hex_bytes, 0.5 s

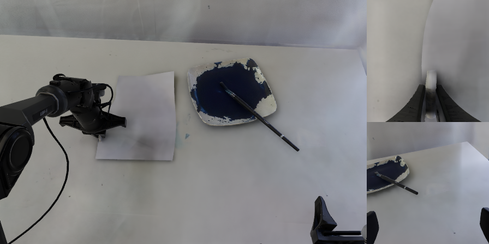R 312 563 170, 9 28 96, 98 13 -13, 100. L -226 695 420, 1 99 13, 100 0 -2, 8. Camera 711, 0 84 55, 100 0 0

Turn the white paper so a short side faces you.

80080080080080080000082584382E8237F0796B3B
